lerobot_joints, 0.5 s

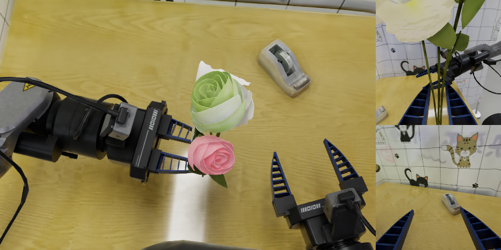R joints 33 -11 8 -113 61 -22 -27, 336 -157 172, 92 36 -14, 37 -93 1, 83. L joints -25 38 -33 -77 -40 -73 18, 294 0 253, -14 -99 7, -99 14 2, 24. Camera 128 7 920, 30 4 -95, 12 -99 0
{"right_j1.pos": 32.7, "right_j2.pos": -10.9, "right_j3.pos": 8.3, "right_j4.pos": -113.2, "right_j5.pos": 61.1, "right_j6.pos": -21.9, "right_j7.pos": -27.4, "right_grip.pos": 81, "left_j1.pos": -24.5, "left_j2.pos": 37.8, "left_j3.pos": -33.0, "left_j4.pos": -77.4, "left_j5.pos": -40.4, "left_j6.pos": -72.9, "left_j7.pos": 18.3, "left_grip.pos": 24}

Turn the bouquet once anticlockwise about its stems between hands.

{"right_j1.pos": 31.5, "right_j2.pos": -12.4, "right_j3.pos": 10.5, "right_j4.pos": -110.0, "right_j5.pos": 54.5, "right_j6.pos": -28.7, "right_j7.pos": -34.7, "right_grip.pos": 66, "left_j1.pos": -24.7, "left_j2.pos": 38.1, "left_j3.pos": -33.7, "left_j4.pos": -77.4, "left_j5.pos": -39.7, "left_j6.pos": -72.5, "left_j7.pos": 18.7, "left_grip.pos": 0}
